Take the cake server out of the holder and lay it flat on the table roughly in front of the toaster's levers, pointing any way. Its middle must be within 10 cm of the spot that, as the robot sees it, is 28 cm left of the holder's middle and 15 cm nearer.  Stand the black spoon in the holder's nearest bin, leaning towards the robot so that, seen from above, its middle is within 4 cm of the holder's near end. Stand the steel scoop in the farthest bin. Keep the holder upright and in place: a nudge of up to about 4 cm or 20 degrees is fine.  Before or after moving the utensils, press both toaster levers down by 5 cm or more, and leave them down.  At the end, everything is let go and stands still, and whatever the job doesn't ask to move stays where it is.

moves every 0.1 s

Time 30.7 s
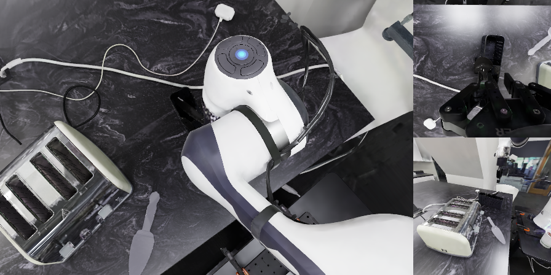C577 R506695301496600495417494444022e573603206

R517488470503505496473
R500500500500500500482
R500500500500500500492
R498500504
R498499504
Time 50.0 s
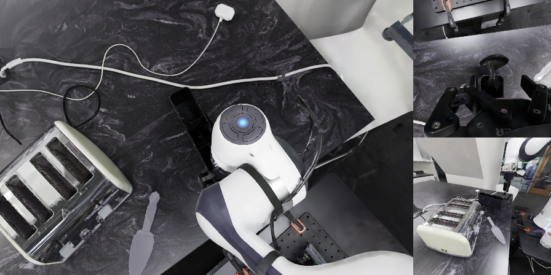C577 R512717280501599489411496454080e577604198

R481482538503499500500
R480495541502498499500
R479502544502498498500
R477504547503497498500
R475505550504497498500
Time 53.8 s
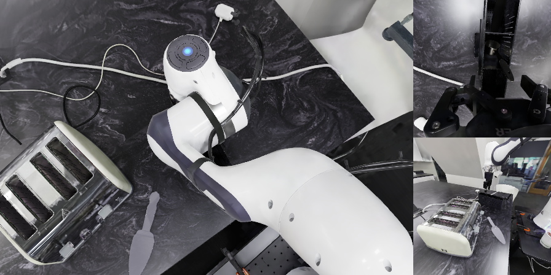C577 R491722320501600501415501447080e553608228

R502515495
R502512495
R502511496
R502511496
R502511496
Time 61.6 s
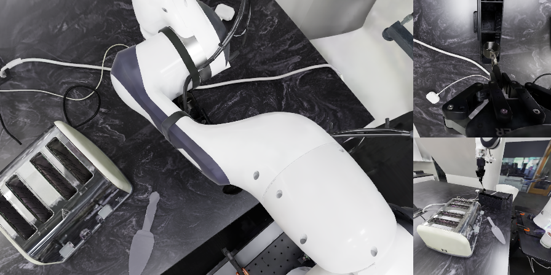C577 R482698336500600500412500452017e546612237

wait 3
R499503500
R499507500
R499522500
R498535501
R497533503
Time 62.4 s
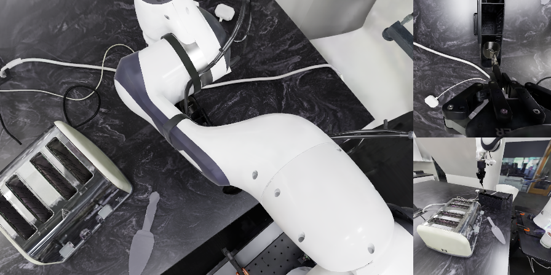C577 R483704335501600499412501452017e546612237

R496539504
R495542506
R494537506
R493536506
R493532507
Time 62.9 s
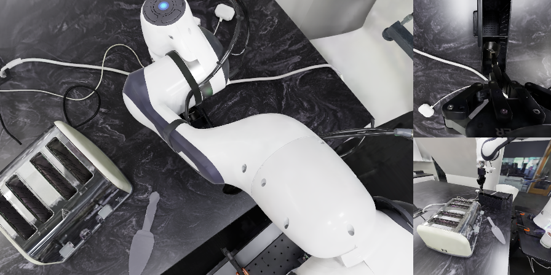C577 R483715334502600499412501452017e545613238

R493529507
R493526507
R493522507
R493519507
R493517507
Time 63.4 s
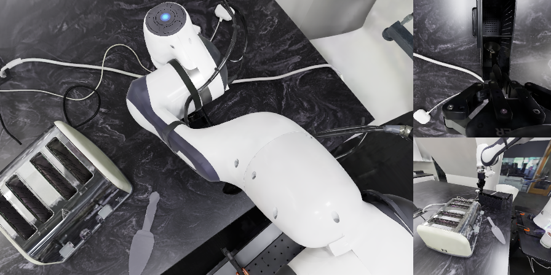C577 R483723335502600499412501453017e543615240

R493516506
R493515506
R493514506
R493510507
R493508507
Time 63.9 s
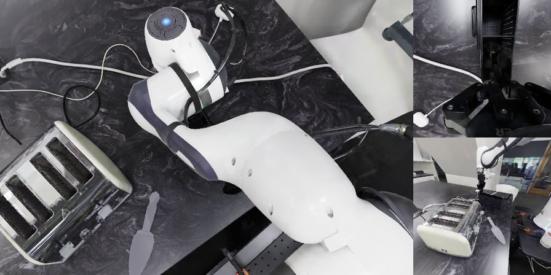C577 R483726334502600499412501453017e542615241

R493505507
R493504507
R493504507501500501514
R493504507501500501511
R493504507501500501511
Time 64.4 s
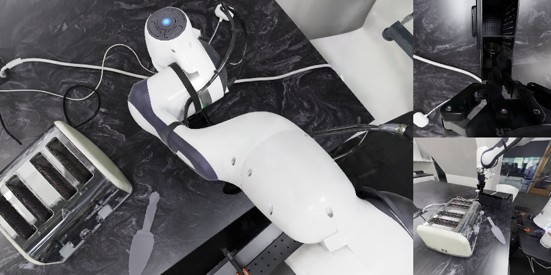C577 R483727335502600499412501453024e542615241

R493504507
R493504507
R493504506
R494504505
R496503504
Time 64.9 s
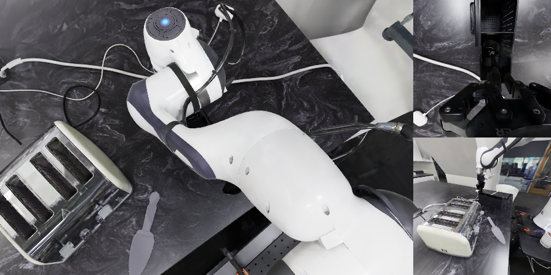C577 R482727336501600500412501453028e542616242

R498501503
hold
hold
hold
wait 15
R504479492
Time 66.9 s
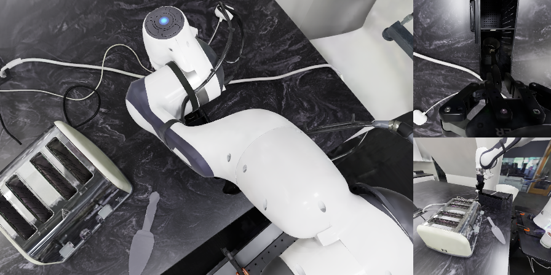C577 R481728337501600501412501453028e541616243

R507458486
R503450473501499501500
R497450462502497502500
R489467453504496502494
R484484449504495502494
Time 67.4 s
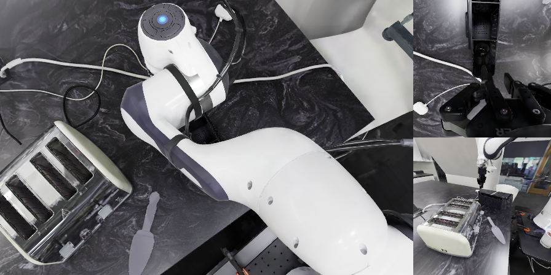C577 R479712327497600502413498450024e547610233

R482496451505495502500
R481501456506496502500
R481502459508496503500
R481501461508496503500
R481499460509495503493
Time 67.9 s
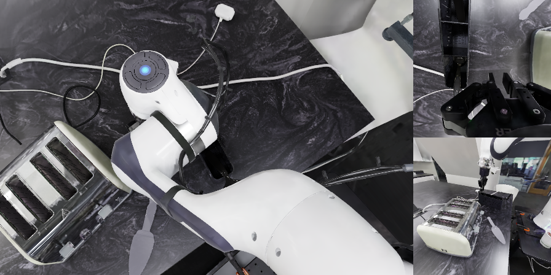C577 R470712310493600505417497445021e552607224

R481498460509495503493
R481497461509495503494
R481497461508495503500
R481497461508495503500
R481497462508496503500
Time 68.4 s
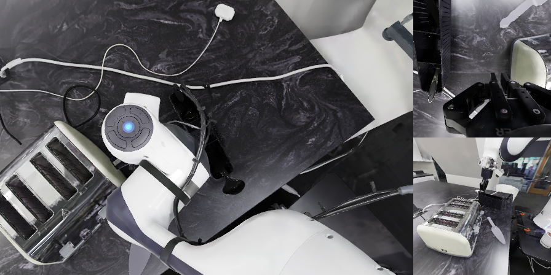C577 R461711294488599510421497439014e555605217

R480497462508496504493
R479497462509495504493
R479497462509495504495
R479497462508495504500
R478497462508495504500
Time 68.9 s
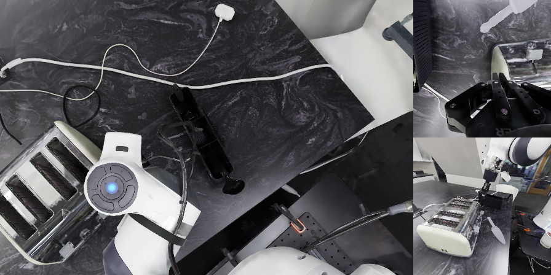C577 R452711278483597516425498434007e558604212

R478497463508495504500
R478497464508495505492
R480498467507496505492
R482498472506496504494
R485498477506497503500
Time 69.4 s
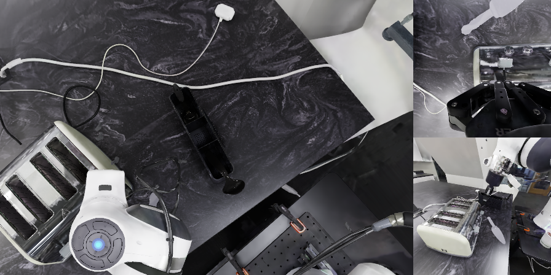C577 R444711264479596520429499430000e559604208

R489498485505498503500
R491502492504498503500
R493506497504499502500
R494509499503499502500
R493510499503499502500
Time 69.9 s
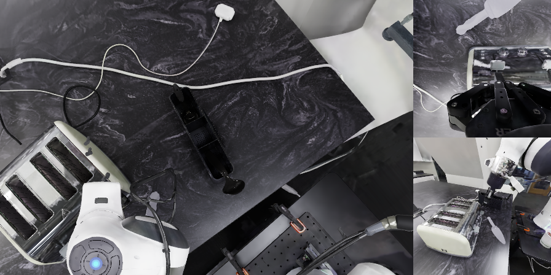C577 R442711261477595522430500429000e558604208

R492511499503499502500
R491512499503499502500
R490513499502499502500
R490511500
R491508501
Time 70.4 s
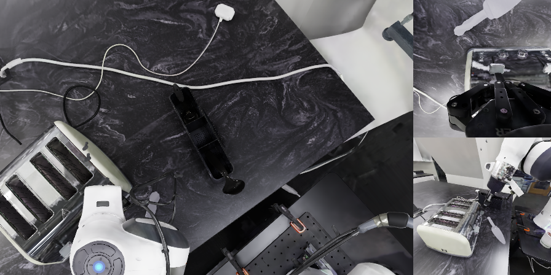C577 R442715260477595522430500429000e557604209

R492505501
R492503501
R492502501
R494502501
R496502501
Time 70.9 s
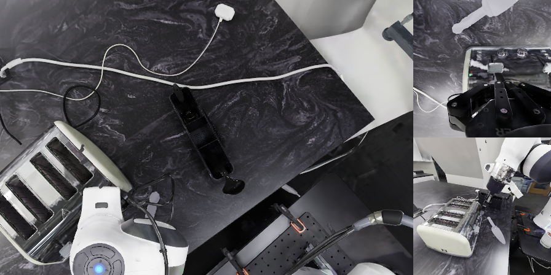C577 R440716260475594524430500428000e556604209

R497501501
R498500501
hold
R499498501
R499498501
hold
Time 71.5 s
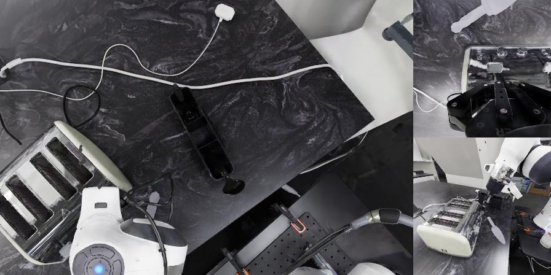C577 R440716260475594524430500428000e555604210

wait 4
R501508500
R501515501
R502529500
R501539499
R502546498
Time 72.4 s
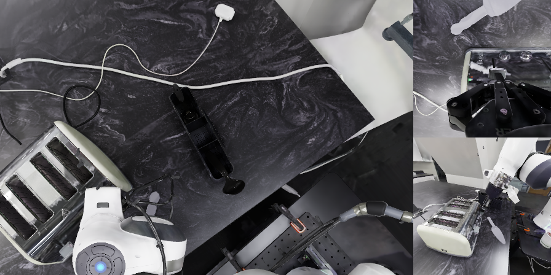C577 R440721261476594524430501428000e552605212

R503549497
R503543497
R503537497
R502526498
R502518498
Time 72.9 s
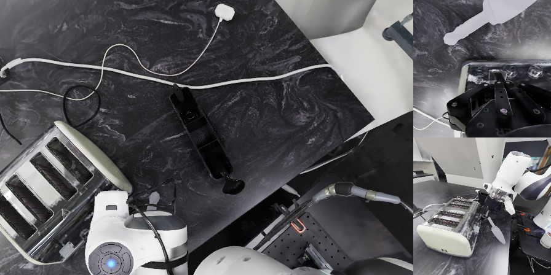C577 R440736260476594524431501428000e544607219

R502510499
R503508499
R500487495
R497465492
R493448486
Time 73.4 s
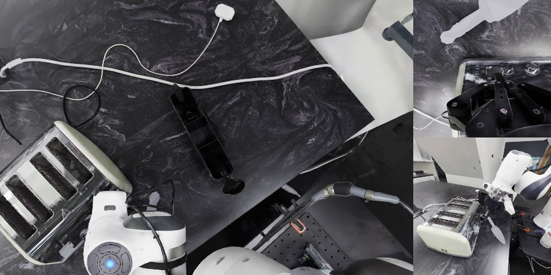C577 R438734259475594524430499429000e545607218

R492436482
R488445474
R484458468
R485475470
R481488469
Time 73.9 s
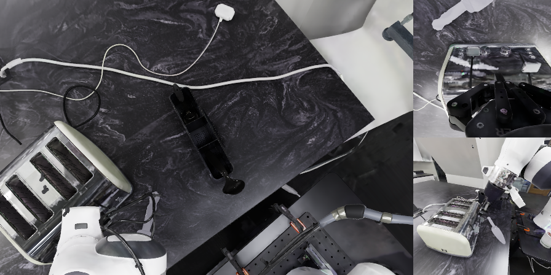C577 R431717252473593525431500428000e550605211

R477495468498501498500
R472498467498501498500
R472509470
R475517474
R484531484
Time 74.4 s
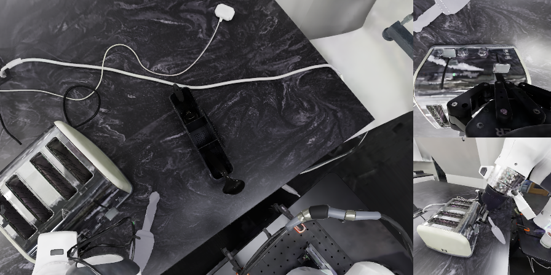C577 R421718240473593524431499428000e544607213

R492539491500501497500
R497532496
R497529498
R497525498
R498524498
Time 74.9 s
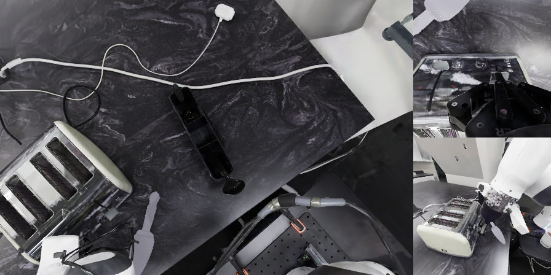C577 R420729239476594524430501428000e537610217

R498522498
R499520497
R499517497
R500514498
R500513498
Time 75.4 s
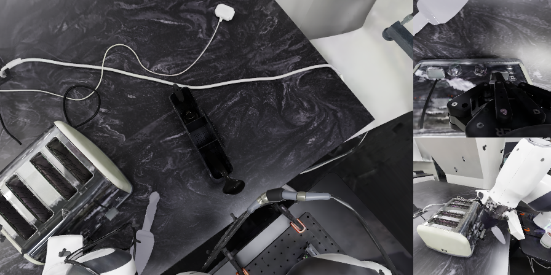C577 R420735239476594524430501428000e534612218

R500511498
R500510498
R500510497
R500508498
R500508498
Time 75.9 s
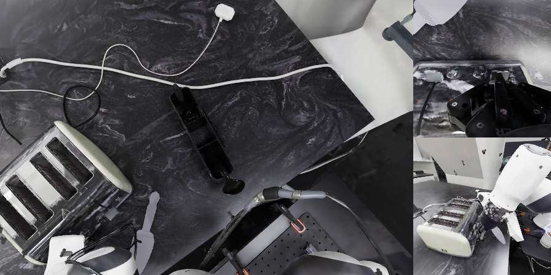C577 R420737239476594525430501429000e532612219

R501508497
R501508497
R501508497
R501508497
R501508497
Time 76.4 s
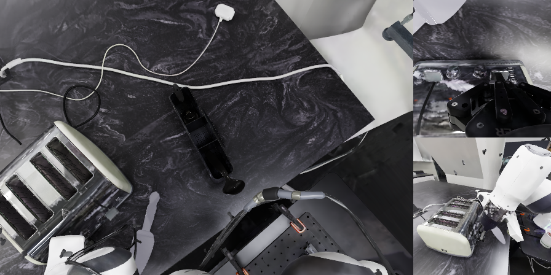C577 R420737239476594525430501428000e532612219

R501508497
R502508497
R502508497
R510490490499499500514
R518472483
R527458479499499500540
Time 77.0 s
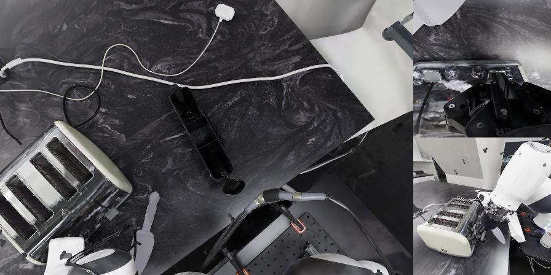C577 R419735236475594524430499428012e534611218

R536448478500499499534
R544444481501499498540
R548445482502500498540
R541460488502500498540
R533476492502499497540
